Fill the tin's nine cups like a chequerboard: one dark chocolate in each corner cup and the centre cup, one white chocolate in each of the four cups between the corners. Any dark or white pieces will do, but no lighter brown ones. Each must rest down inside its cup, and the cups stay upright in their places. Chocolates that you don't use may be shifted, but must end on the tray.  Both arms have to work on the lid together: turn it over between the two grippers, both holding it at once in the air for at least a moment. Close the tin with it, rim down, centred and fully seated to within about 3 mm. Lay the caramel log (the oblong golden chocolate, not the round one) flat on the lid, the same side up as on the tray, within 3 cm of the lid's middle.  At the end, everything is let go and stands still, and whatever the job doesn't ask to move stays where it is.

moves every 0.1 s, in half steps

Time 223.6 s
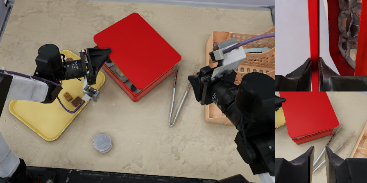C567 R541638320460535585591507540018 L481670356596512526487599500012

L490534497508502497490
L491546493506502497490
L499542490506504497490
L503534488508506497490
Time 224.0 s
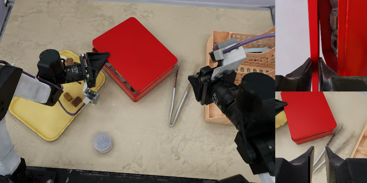C567 R541638320460535585591507540018 L479677357595513527487599500012

L503514490508506497490
L503506490506504497490
L493504491
L485504491
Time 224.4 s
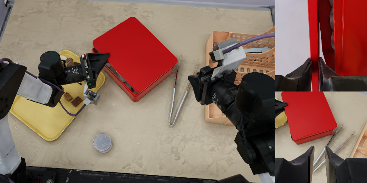C567 R541638320460535585591507540018 L479678357596511527488599502012

L483506490
L483508492500504498490
L485512493498502496490
L489514493495502494490
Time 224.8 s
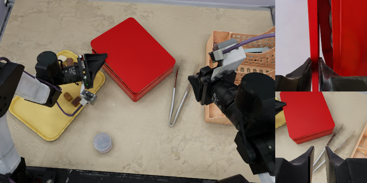C567 R541639320460535585591507540018 L477678357596510526489599502012

L491518495493502493490
L493520495489502491490
L493520495487500491490
L495516494489500493490
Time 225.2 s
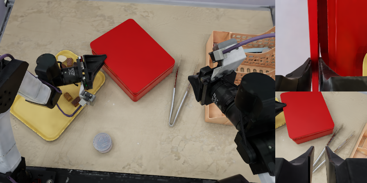C567 R541639320460535585591507540018 L477680357596508526492600500012

L497512494491500495490
L497508494494500497490
L497506494
L497506494
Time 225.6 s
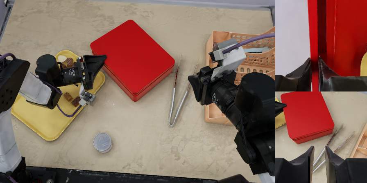C567 R541639320460535585591507540018 L476680357596507526493600499012

L497506494
L497506494
L500504496
L500502496
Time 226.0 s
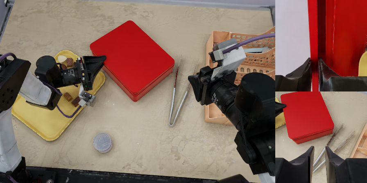C567 R541639320460535585591507540018 L476681357596507526494600498012

hold
hold
hold
hold
L502500498500502500514
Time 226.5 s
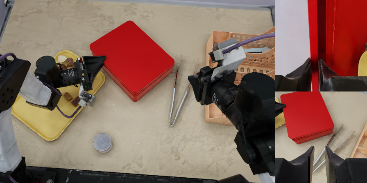C567 R541639320460535585591507540018 L476681356596507526494600497012

L502496498500502500509
L493496491498504500507
L483498486498506500500
L485498485
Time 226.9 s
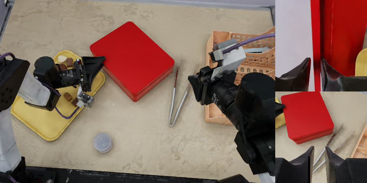C567 R541639320460535585591507540018 L475682355597507525494600496020

L485492485500506500500
L489490485502508500500
L486490483502508500500
L489488487504506502500
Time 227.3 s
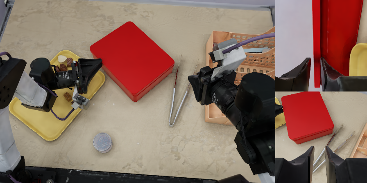C567 R541639320460535585591507540018 L472682353597507523494600495019

L491486487504506502500
L493484487506506501500
L491486485504508502500
L489490485502506502500
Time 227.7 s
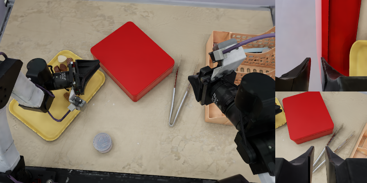C567 R541639320460535585591507540018 L470681352598506521494600497019

L493492489
L499492492
L502494496
L502494498
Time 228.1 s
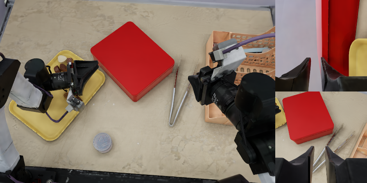C567 R541639320460535585591507540018 L469681351598506520494600498019

L502494498
L502494498
L502494498
hold
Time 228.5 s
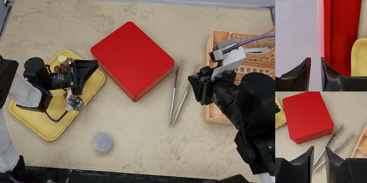C567 R541639320460535585591507540018 L469680351598506519494600498019

L502504498
L502506498
hold
hold
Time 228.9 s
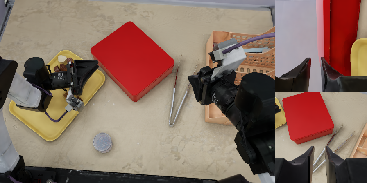C567 R541639320460535585591507540018 L469680351598507519493600498019

hold
L502502500500500500513
L502500500500500500513
L500500500500500500510
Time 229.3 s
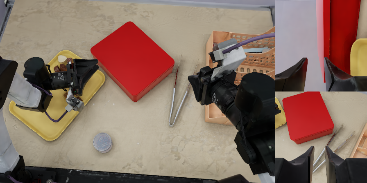C567 R541639320460535585591507540018 L469680351598507519493600497032

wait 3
L504502504
L509502507
L511504511
L511504515
L516506521
L516506521
L512506521
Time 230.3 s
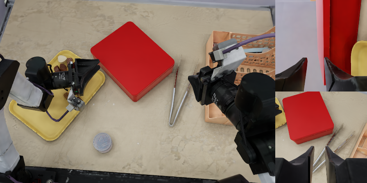C567 R541639320460535585591507540018 L471680351598507518493600498032

L508504519
L506504520
L505504516
L503502510
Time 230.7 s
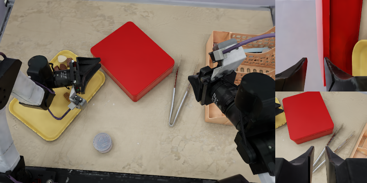C567 R541639320460535585591507540018 L471681353598507519493600498032

L500502504
hold
hold
hold
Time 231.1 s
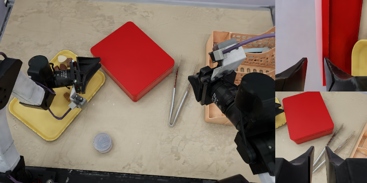C567 R541639320460535585591507540018 L471681353598507520493600497032

hold
L502498502
L504498504
L504498504
hold
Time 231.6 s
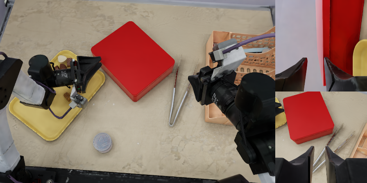C567 R541639320460535585591507540018 L472681354598507520493600498032

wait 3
L482492484494498499500
L465482469488496499500
L463476465474490498500
L465466467466486499500
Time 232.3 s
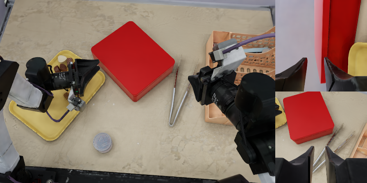C567 R541639320460535585591507540018 L470680350597508521494599491032

L470466479458482498500
L472480483450478499500
L472498483442476499500
L472504483438474500500
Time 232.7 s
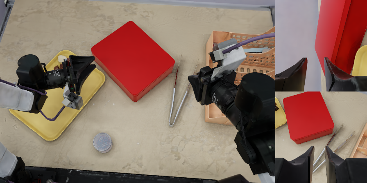C567 R541639320460535585591507540018 L468673349596511527497596474032

L472506483436474500500
L474506480438474498500
L472510479436472498500
L474514476436472498500
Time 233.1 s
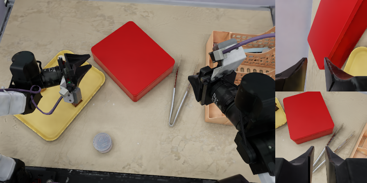C567 R541639320460535585591507540018 L465670349592516535502589454032

L476514476438472498500
L478510476440472498500
L480508478442472497500
L480502482443470497500
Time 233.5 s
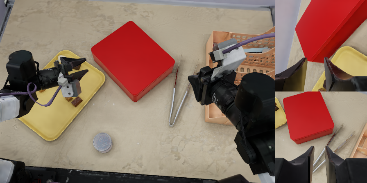C567 R541639320460535585591507540018 L462671347588525541510573432032

L481494488447470495500
L481488490449470495500
L481490488449468495500
L481488486449468495500
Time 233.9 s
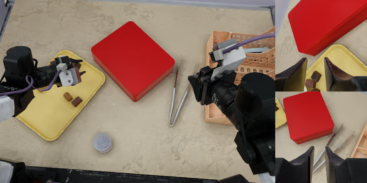C567 R541639320460535585591507540018 L459670345581535546524552418032

L481488486451468495500
L479488486453466494500
L479490486453464494500
L480490484455464494500
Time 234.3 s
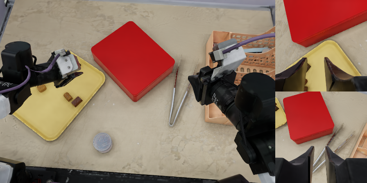C567 R541639320460535585591507540018 L457669344575545550538532413032

L481486486457464494500
L479484488459462494500
L479482488459462494500
L479484486461460494500
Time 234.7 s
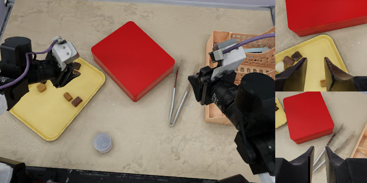C567 R541639320460535585591507540018 L455669343568553552552515416032

L479484486463460495500
L478484484463458495500
L479482486465458495500
L479482488467456495500
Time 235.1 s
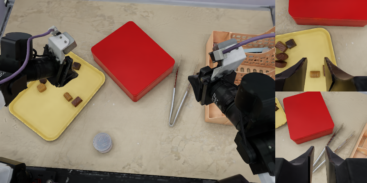C567 R541639320460535585591507540018 L452668341557563553569497428032

L477484486467456495500
L477484486469454495500
L477484486471452495500
L477486486473452494500
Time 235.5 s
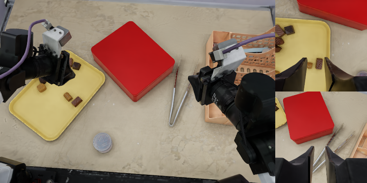C567 R541639320460535585591507540018 L449667340547571553583486446032

L477488488474452496500
L475486488476450496500
L475486490478450496500
L475490488478448498500
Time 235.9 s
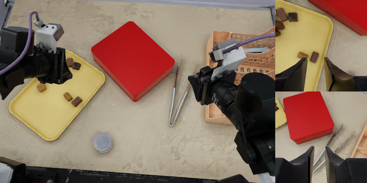C567 R541639320460535585591507540018 L446667338536577553593479468032

L475494486478448498500
L475494488480446500500
L475496488482446500500
L473498489482444500500
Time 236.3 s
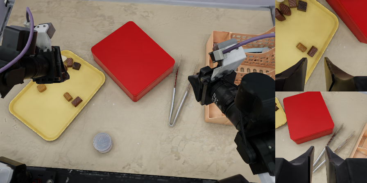C567 R541639320460535585591507540018 L444666336523582552597476494032

L473500489486444501500
L471500489488444501500
L471506489490442503500
L471512489492442503500
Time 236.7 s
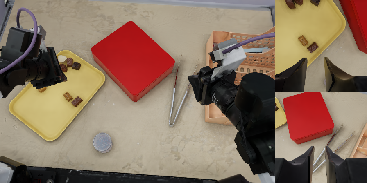C567 R541639320460535585591507540018 L441668334512586550596477517032

L473530492492440505500
L475548494495440507500
L477576494493444509500
L477596490493448511500
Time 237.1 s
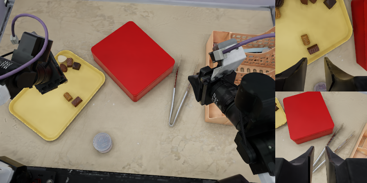C567 R541639320460535585591507540018 L440672333498588548589479541032

L479590494495454511500
L482576504499464510500
L487558509501472510500
L487552507501478510500
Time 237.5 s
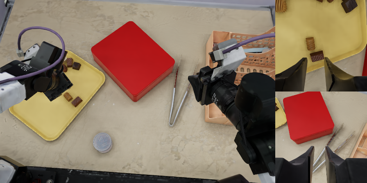C567 R541639320460535585591507540018 L439685332486590542580486558032

L486546501499482510500
L484542498499486508500
L482530496499490508500
L481526494499494508500
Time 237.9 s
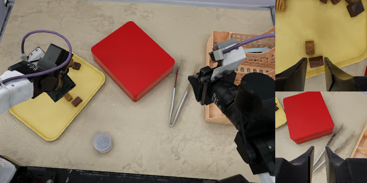C567 R541639320460535585591507540018 L439689333482590540577487563032

L483526494497496510500
L483530494493498511500
L483534492491498511500
L483530492493500511500
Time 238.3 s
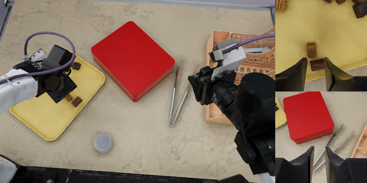C567 R541639320460535585591507540018 L439693332480591536576491564032

L485518495497500508500
L486508497499500506500
L486506497501500506500
L486506497501500506500
L486506497501500506500
